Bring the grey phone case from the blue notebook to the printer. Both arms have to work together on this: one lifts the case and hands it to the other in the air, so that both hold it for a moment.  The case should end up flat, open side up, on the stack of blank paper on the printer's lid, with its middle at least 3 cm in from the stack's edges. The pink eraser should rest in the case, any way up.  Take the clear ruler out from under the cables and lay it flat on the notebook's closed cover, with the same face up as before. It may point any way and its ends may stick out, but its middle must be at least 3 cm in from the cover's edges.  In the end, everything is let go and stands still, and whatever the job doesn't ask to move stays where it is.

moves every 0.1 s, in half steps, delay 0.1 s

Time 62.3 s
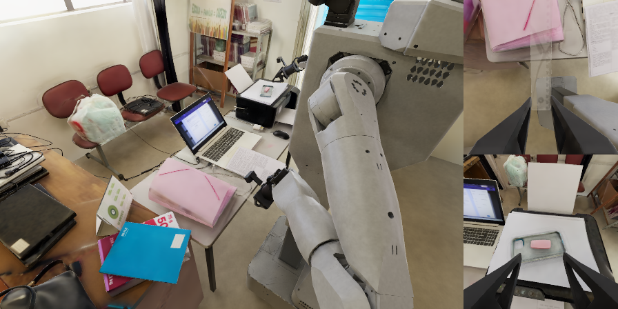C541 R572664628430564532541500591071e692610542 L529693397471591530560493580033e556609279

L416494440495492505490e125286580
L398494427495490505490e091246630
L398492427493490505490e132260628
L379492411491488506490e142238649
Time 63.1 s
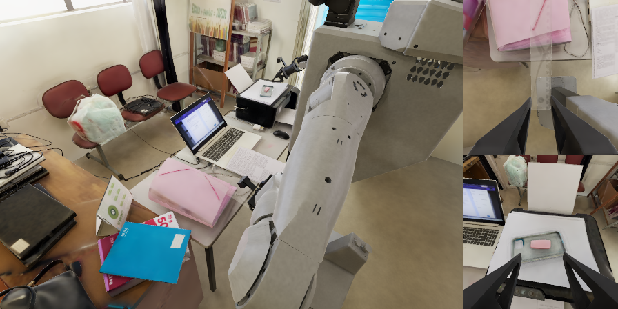C541 R572664628430564532541500591071e692610542 L524694393474592530558490581033e518589285

L381482419489486514490e341326593
L369480411489486514490e362322591
L381480423491488515490e396350573
L394478436491490515490e426376557
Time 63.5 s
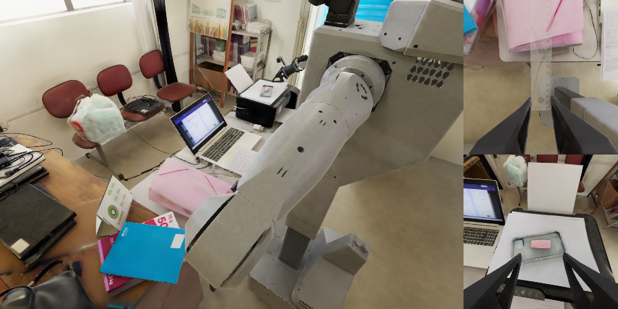C541 R572664628430564532541500591071e692610542 L516695386472592527555492583033e503575293

L392480436493490513490e441380551
L396482440496490511490e456392546
L403486444496492509490e469408541
L437488467497496505490
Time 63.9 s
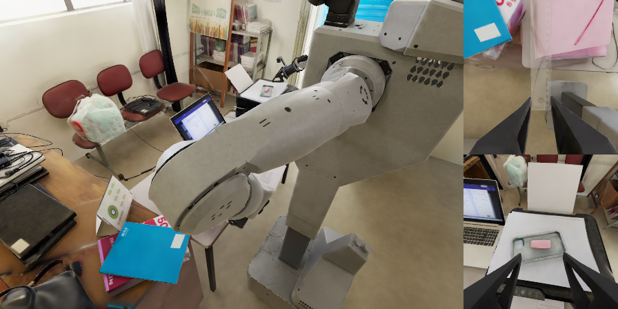C541 R572664628430564532541500591071e692610542 L499694374466592522549498587033e495559300

L452492474497498504490
L457498471500496500490
L446502455498494502490
L451496470497496504490
